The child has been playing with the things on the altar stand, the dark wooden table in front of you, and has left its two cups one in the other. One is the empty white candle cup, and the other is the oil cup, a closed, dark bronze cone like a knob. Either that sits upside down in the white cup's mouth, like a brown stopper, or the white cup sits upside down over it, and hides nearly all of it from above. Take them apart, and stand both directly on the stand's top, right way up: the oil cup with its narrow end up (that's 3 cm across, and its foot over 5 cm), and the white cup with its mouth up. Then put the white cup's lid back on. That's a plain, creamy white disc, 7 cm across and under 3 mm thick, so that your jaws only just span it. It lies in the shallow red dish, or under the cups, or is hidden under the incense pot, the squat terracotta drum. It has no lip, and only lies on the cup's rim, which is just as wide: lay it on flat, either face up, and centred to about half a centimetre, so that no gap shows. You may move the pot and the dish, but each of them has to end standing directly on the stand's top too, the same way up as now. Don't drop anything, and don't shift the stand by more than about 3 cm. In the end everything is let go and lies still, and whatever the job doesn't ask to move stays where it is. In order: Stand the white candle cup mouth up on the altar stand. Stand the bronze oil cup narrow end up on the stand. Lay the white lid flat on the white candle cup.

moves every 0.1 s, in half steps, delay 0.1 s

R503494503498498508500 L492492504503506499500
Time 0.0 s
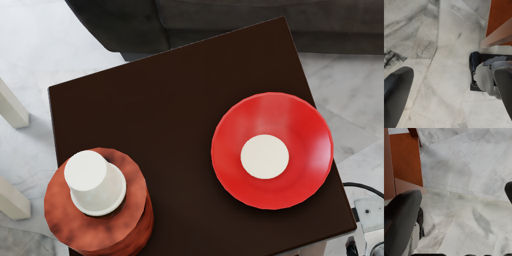C565 R549757321509584553596478518078e541676276 L427763270473591532594516531078e452679246

R506488506497496516500 L483484507503510497500
R509482511498494520500 L477478512506514495500
R508480515498494520500 L470472522508514496500
R505486510497496516500 L477478520507510498500
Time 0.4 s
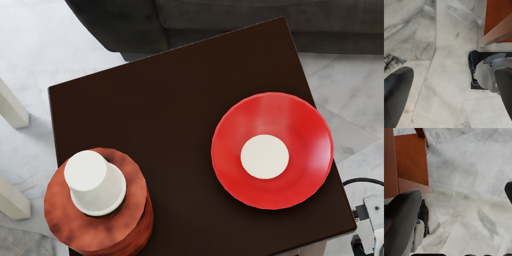C565 R550756321500585552597487521078e544677273 L425761270478591535596514525078e451679241

R508472507497494524500 L475460519506518494500
R513458504494492534500 L467438525509526492500
R512436508493490542500 L462404543511536491500
R506424508492490546500 L470388556514540488500
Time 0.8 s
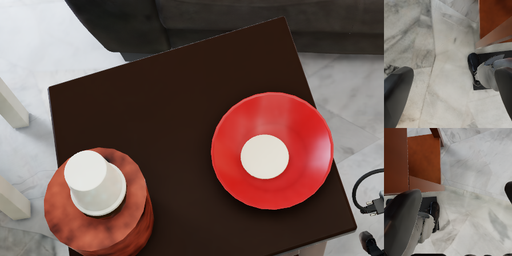C565 R551752321487586549596500527078e548676272 L421756272484591539598511515078e449678237

R501414503492490548500 L482376557512540487500
R498408499492492548500 L489370555512538487500
R492402498492492548500 L499366552512538489500
R490398497492492548500 L503366551512536489500
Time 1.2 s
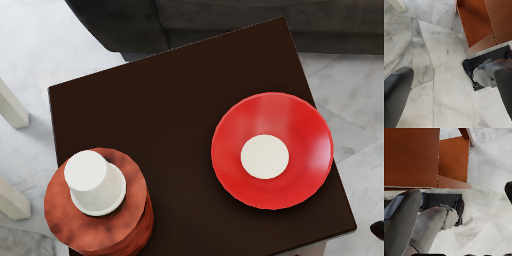C565 R552737320457581540589530534078e558671270 L416734281503589546599503488078e440672231

R484394497492492548500 L514364550511534491500
R478394495490492547500 L518364550511532491500
R466394494490492547500 L528362551511532491500
R460396494490492547500 L533364550511532491500
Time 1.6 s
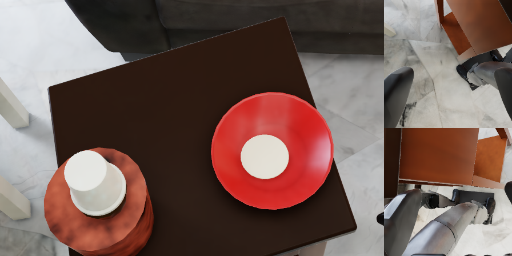C565 R548720319434569530575555536078e564667270 L418712289519586547594498467078e432665231

R450398493490490547500 L540366548511530491500
R445398495490490547500 L545368545511530493500
R439402496490490545500 L550372543513528493500
R432406496490490545500 L555376538513528493500
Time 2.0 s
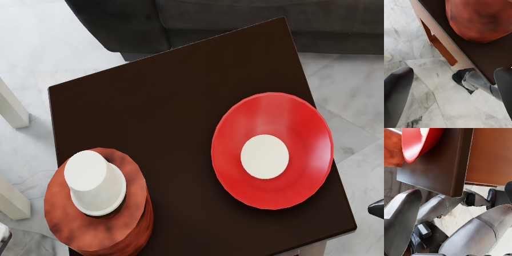C565 R539703316416550520554576535078e567663271 L425690298532582547586496449078e426657236

R450430499494492534500 L542408526508520494500
R468452503497496522500e508486509 L526438517506512495500
R479470502499498516500e511486505 L516460509505508497500e489468507
R479472502500498515500 L511458512506506500500e490468505
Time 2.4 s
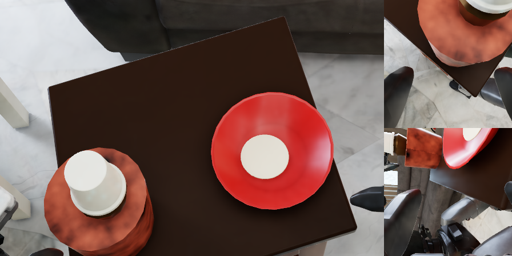C565 R531694316408536514539586534078e567663273 L432677302540580545580494440078e423652242

R480476502498498514500 L512456514509506499500
R482476503498498512500 L514456515509506499500
R482474503500496513500 L510458514506506500500
R480472502500498513500 L511458512506506500500
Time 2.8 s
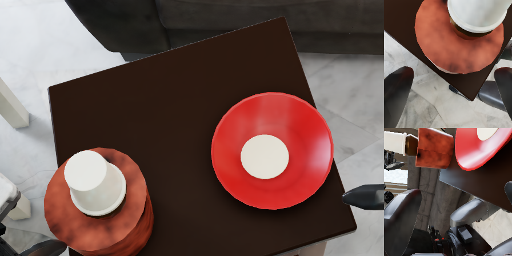C565 R527690315405529511531589532078e567662273 L435672304543578545576495436078e421648244

R480472502500498513500 L512458514507506498500
R480474504500498513500 L510460514509504499500e493472508
R481474507500498513500e504492508 L510458516509504499500e493470508
R482474505500498513500e504492508 L512460514507504498500
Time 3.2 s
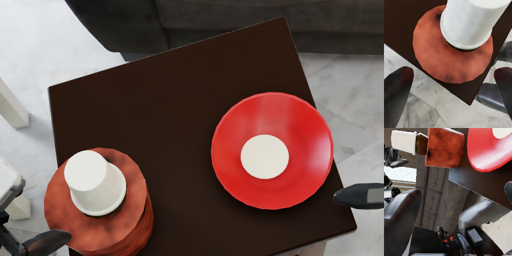C565 R523687314403523508524592531078e566663274 L438667306546577544573495432078e421645247

R480476502500498515500 L516458517509504499500
R480476504500498515500 L512460514509502499500
R478476504500498513500 L512460514507504498500
R480476504498498512500 L514460515507504498500
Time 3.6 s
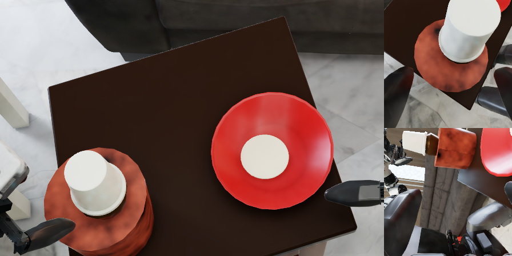C565 R520685314401516506517594530078e566663275 L440662308547576544571496430078e420642249

R480476504498498512500 L514462517507504498500
R481476507500498513500 L513464519507502498500e500478513
R480478504500498513500 L515462519509504497500e500476515
R478478504500498515500 L516464517508504496500
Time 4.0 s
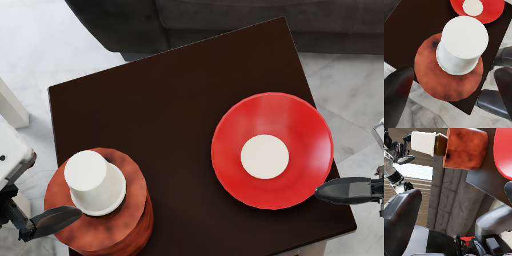C565 R516682314401510504511595529078e565664276 L444658310550575544568497427078e421639253

R478478504498498514500e500498508 L515464519509504497500
R478478504498498512500e500496508 L516460522509504499500
R480478504498498512500 L514462521509502499500
R480476504500498515500 L513462519507502498500
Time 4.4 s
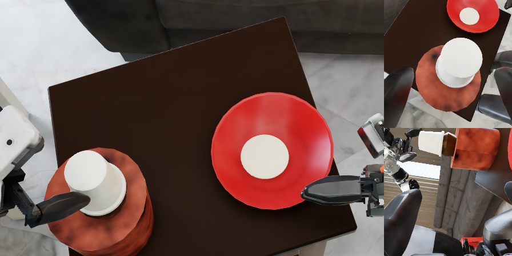C565 R513680313400505502505596527078e564664277 L447654313552574543566498425078e421637256

R475476505500498515500 L505472512507500498500
R474476504499498516500 L500478508507498498500
R472476504497496516500 L496482505507498498500
R472476504497496516500 L498480506507498498500e498486493
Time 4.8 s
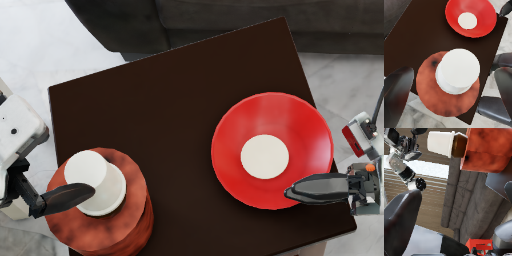C565 R507677313400496499496597525078e561666278 L449652315553573543565498424078e422635258

R472476504497496516500 L498480506507498498500e498484493
R472476502497496518500 L501482503507500498500
R472476502497496516500 L499488502
R472476504497498516500 L497488503
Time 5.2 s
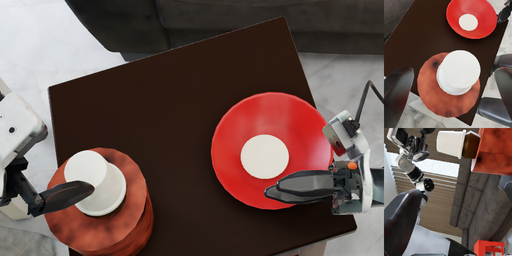C565 R502675313401487496487597522078e558668280 L448651315553572544565499424078e421634258

R472474504497498516500e490500512 L497492501
R472474504497496518500e490500514 L499496502
R472474504498496518500
R472476504498496518500
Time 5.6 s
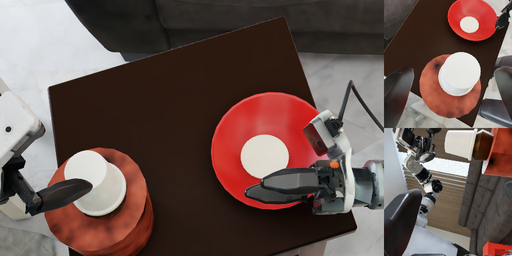C565 R497672313402479494478596519078e555669282 L448650315553572546565500424078e421634258

R482478503500498515500
R482478503498498512500
R478476504498498514500
R472474504497498516500
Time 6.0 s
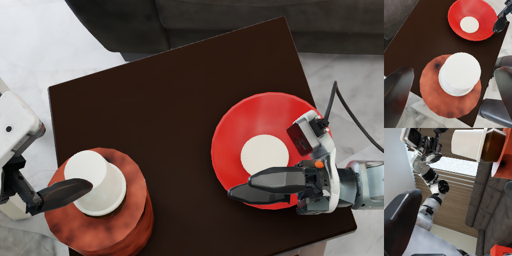C565 R493670312404472493471594516078e552670283 L448650315553572546565500424078e421634258

R472474504497498516500
R474474502497496516500
R476476503497496516500
R479478502498498514500
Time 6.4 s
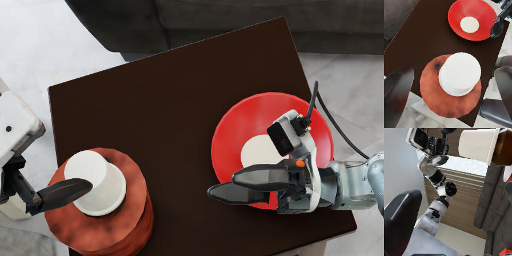C565 R488668312407465492464592514078e548671284 L448650315553572546565500424078e421634258

R480478502500498513500
R482478503500498513500
R484480503499498510500
R485482502499498510500
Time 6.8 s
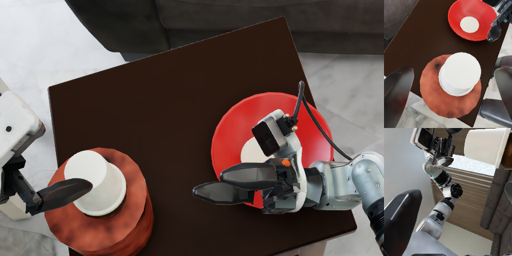C565 R484666312409459491458590511078e545672285 L448650315553572546565500424078e421634257

R487480502499498510500 Le499490496
R487480502499498510500 Le499490496
R489480503499500510500
R491482503501500509500
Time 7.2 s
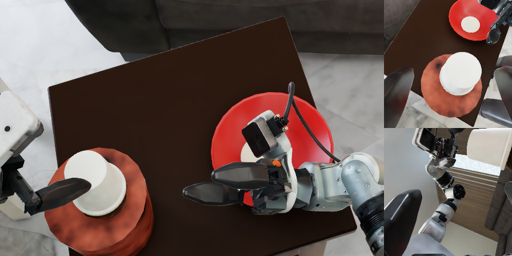C565 R482664312411455490455589509078e542672285 L448650315553572546565500424078e421633257

R491482503501500509500
R491484501502498507500
R491484501500498508500
R491484501500498506500
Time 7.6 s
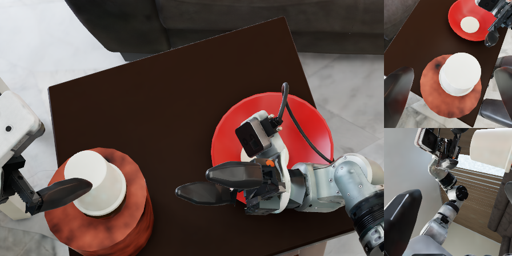C565 R480663312412453490452587508078e541672285 L448650315553572546565500424078e421633257

R491484501500500508500
R491484501502498507500
R491482503501500509500
R491484501501498509500
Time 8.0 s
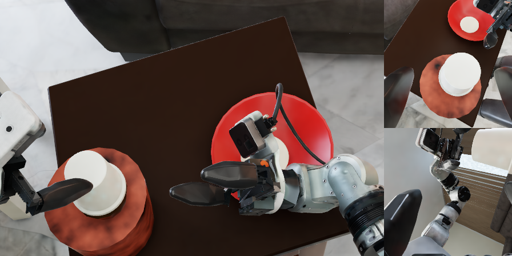C565 R479662312414451490450586507078e539672286 L448650315553572545565500424078e421633257

R491484501500498506500
R491486501501498504500
R496486501
R499486502
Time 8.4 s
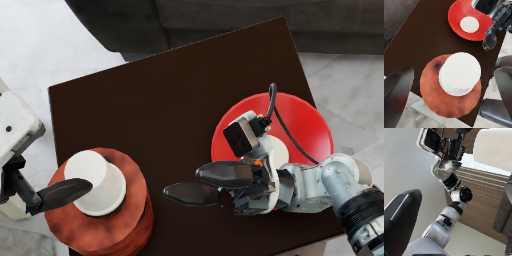C565 R477662311414449490449586506078e538672286 L448650315553572546565500424078e421633257

R499486502
R499486504503500505500
R501486504503500505500
R501488503
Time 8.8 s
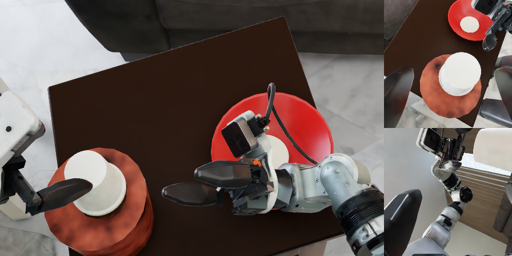C565 R477661311415449489448585506078e538672286 L448650315553572546565500424078e421633257

R501494503
R501496503
hold
hold
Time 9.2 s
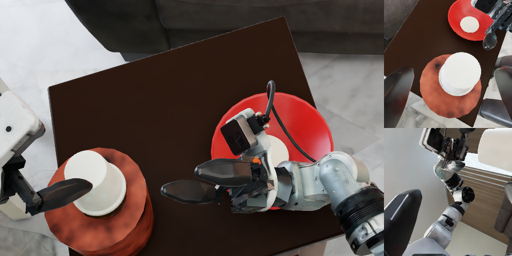C565 R477660312416448489447584506078e538672287 L448650315553572546565500424078e421633257

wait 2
L504506489
L508512480
L512512476
L514514490
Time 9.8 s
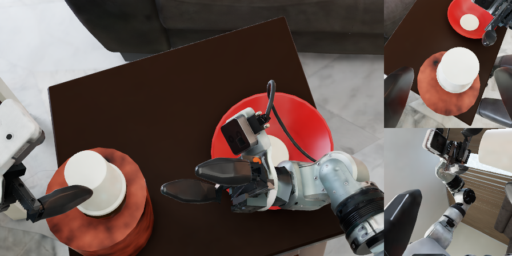C565 R477660312416447489447584506078e538672287 L448652313552572546566499425078e421634255

L511520499
L511522505
L513522506
L511520505
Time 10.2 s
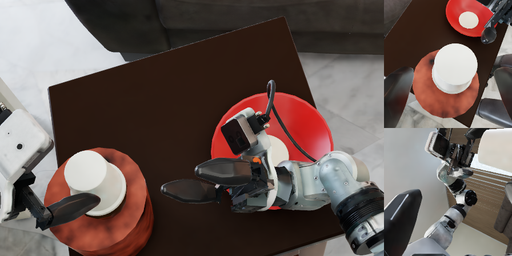C565 R477660312415448489447584507078e538672287 L449655313552572546566500425078e421636254

L508514502
L508512502
L510512503
L510514503
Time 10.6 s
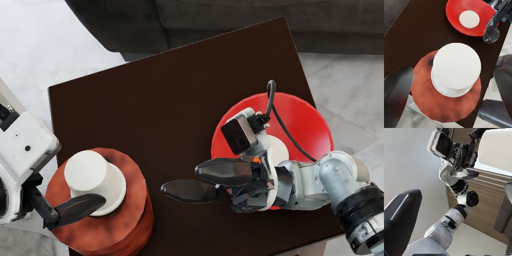C565 R477660312415448489447584507078e538672287 L450658314552572546566500425078e421637254

L508514502
L508514502
L508512502
L508510502
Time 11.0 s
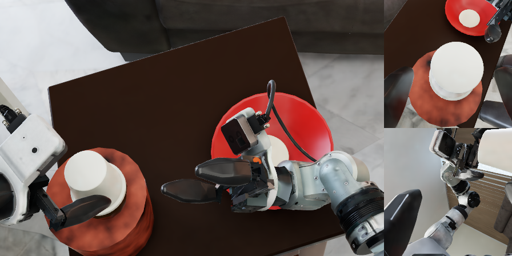C565 R477660312415448489447584507078e538672287 L451660314553572546566499425078e421639254

L508510500
L508512500
L508512500
L506510502
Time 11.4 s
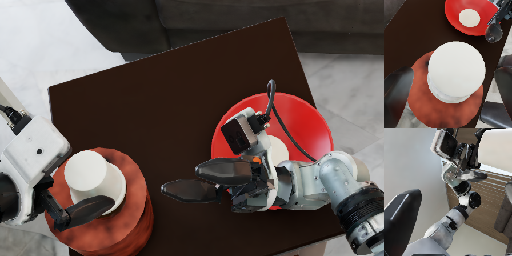C565 R477660312415448489447584507078e538672287 L452662314553572546566499425078e421640255

L506510502
L506512502
L506514502
L506512502
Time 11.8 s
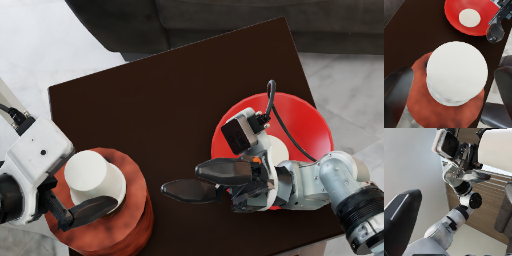C565 R477660312415448489447584507078e538672287 L452663315553571546566499425078e421641255

L506512502
L506510502
L504508499497502501460
L504504499499502502460
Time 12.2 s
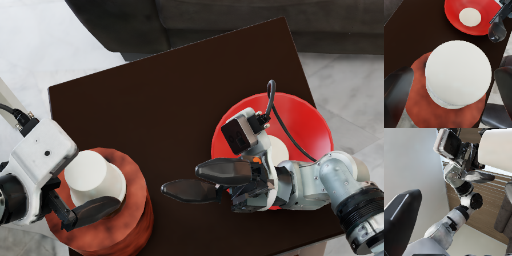C565 R477660312415448489447584507078e538672287 L453664315553572546566499425071e421642255

L503502499500500500460
L502502501500500500460
L503502499500500500460
L503502499500502500460
